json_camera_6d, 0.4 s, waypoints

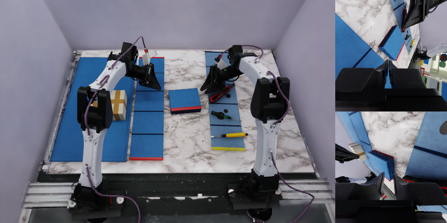R 182 -110 969, -70 27 66, 70 38 60, 27. L -44 -117 936, 85 20 49, 49 4 -87, 0. Camera 851, 0 -49 -87
{"right": {"position": [0.182, -0.110, 0.969], "rotation": [0.088, -0.886, 0.455, 0.704, 0.378, 0.601], "gripper": 0.027}, "left": {"position": [-0.044, -0.117, 0.936], "rotation": [0.194, -0.979, 0.060, 0.493, 0.044, -0.869], "gripper": 0.000}}

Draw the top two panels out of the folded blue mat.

{"right": {"position": [0.173, -0.103, 0.969], "rotation": [0.006, -0.871, 0.491, 0.677, 0.365, 0.639], "gripper": 0.026}, "left": {"position": [-0.046, -0.113, 0.939], "rotation": [0.196, -0.977, 0.080, 0.499, 0.029, -0.866], "gripper": 0.000}}
